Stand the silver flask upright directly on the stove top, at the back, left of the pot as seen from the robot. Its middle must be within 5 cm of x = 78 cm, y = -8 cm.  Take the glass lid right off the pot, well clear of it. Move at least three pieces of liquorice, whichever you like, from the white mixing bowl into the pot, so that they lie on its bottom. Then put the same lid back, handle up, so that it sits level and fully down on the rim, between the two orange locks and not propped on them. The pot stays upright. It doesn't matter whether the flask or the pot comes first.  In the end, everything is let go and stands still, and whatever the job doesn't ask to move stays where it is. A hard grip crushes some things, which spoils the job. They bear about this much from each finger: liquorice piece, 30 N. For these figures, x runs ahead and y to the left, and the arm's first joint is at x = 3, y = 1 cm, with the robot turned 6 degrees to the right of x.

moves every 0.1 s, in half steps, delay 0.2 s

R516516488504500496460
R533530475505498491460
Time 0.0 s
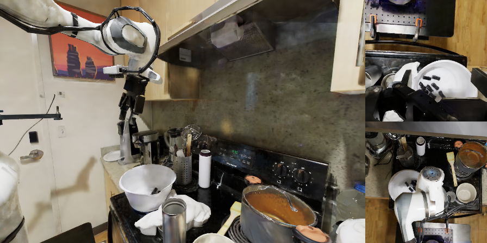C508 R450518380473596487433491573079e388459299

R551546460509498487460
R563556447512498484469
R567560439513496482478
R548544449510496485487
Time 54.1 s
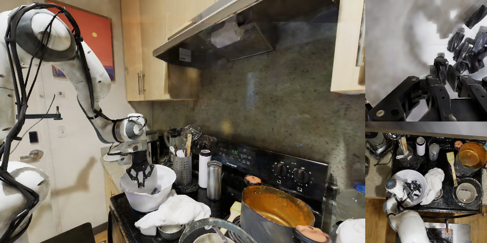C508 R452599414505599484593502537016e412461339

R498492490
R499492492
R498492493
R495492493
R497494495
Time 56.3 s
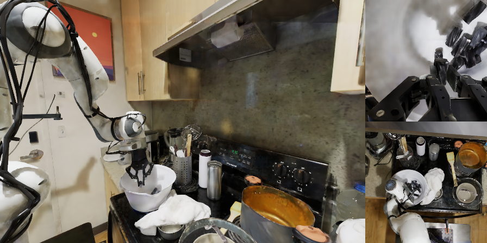C508 R452596413507598484592500538016e411460335

R594418463502468504500
R582440465502472504500
R580462467502466504500
R582476468500460503500
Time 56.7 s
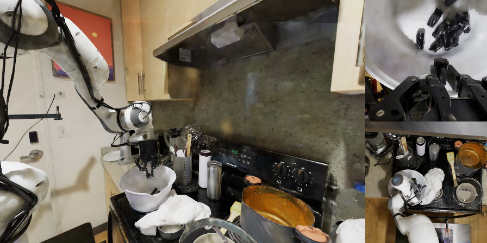C508 R465584409508599486587500550016e412458327

R572484473500464503500
R578488476502466504500
R585490477503466503500
R595492477503466503500
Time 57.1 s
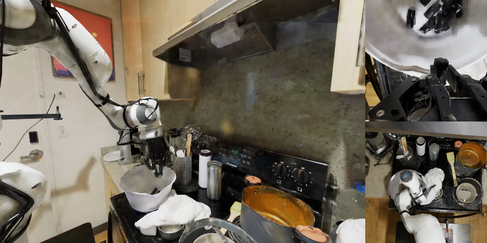C508 R476580404509599486578502562016e413458323

R577496486504474501500
R580500485503474503500
R584502487503472503500
R595504483503470503500
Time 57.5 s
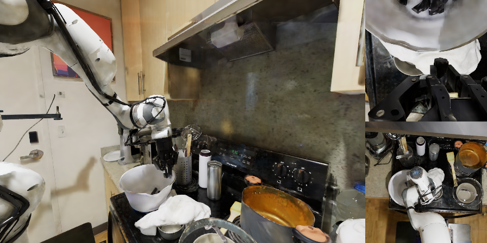C508 R487578399510599488570502571016e415458323

R579504490503476503500
R582506490503476503500
R586504491504474504500
R596504489504472504500
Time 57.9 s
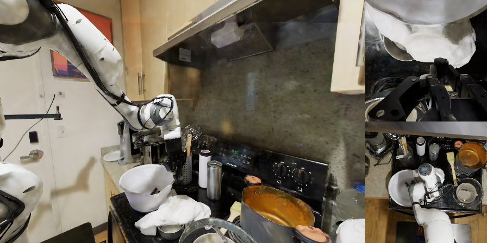C508 R497578395511599489563502578016e416459324

R580504491503476503500
R584504489503476503500
R587506489503474503500
R600504484504470501500
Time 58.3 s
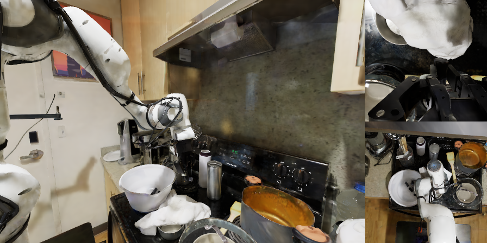C508 R509578391510599490553503585016e419460327

R584506489504476501500
R587506486504476501500
R591506488504474501500
R602504484504472501500
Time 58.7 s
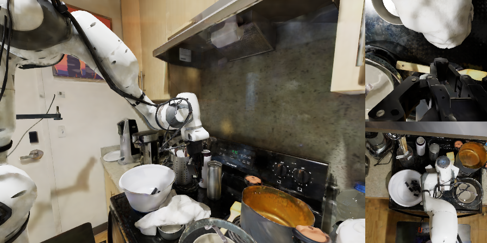C508 R520577388510599492544503590016e423461330

R586506488503476500500
R590506486501476501500
R593508486501474501500
R601506483503470503500
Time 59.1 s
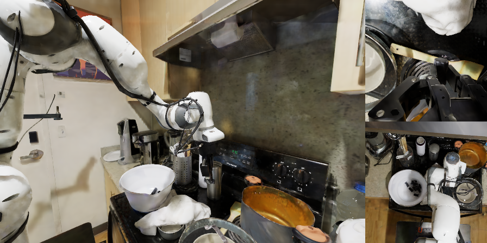C508 R529577384510599494535502593016e426463334

R583508485503476503500
R583508485502476504500
R586508488502474504500
R595506486503470505500
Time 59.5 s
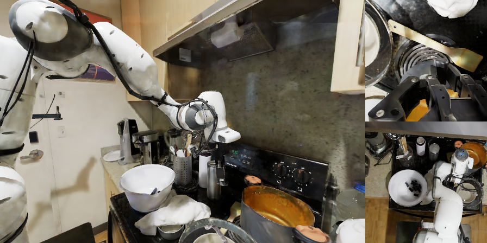C508 R542576380512599495524502597016e432466338

R579508490503476505500
R583510488503476505500
R587510489503474505500
R598508486503470505500
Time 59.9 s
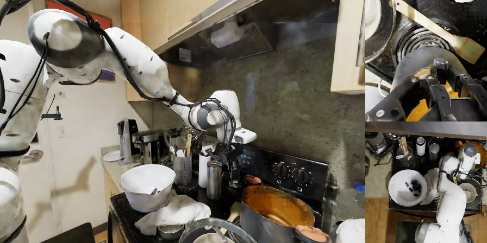C508 R553576376512599496514503599016e438470340

R582510490503476505500
R586512488506474505500
R590516489506470505500
R598516486506466505500
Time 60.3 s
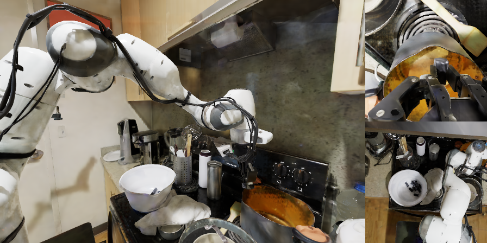C508 R564575372511599496504503600016e445475341

R604530483506466505500
R604544483506466505500
R590548489506472505500
R576568495506480505500
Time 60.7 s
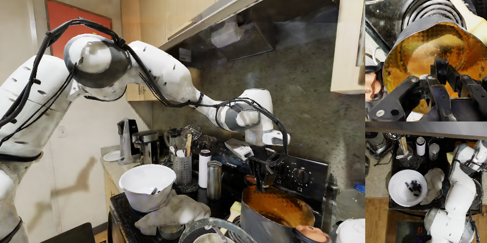C508 R573576369510599497492504600016e452480342

R564584500507486507500
R557596502507490507500
R546576503509492505500
R537580503507494504500
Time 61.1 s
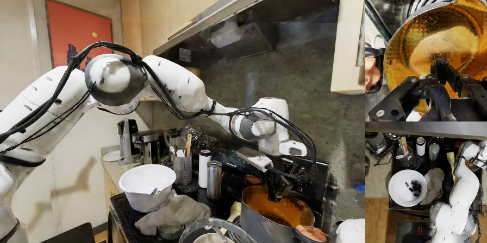C508 R583585366508600497483504598016e462491342

R529582507507494504500
R525594508510494504500
R522576509509494502500
R524578506510496501500
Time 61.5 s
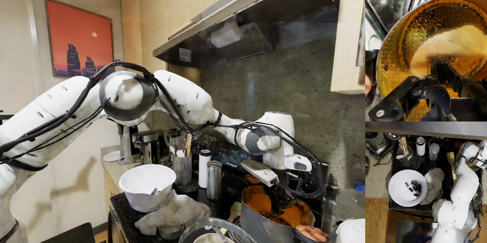C508 R586596365505600496482505598016e468499343

R526572504511496499500
R527570505511496499500
R526566504511496499500
R526558504510496498500
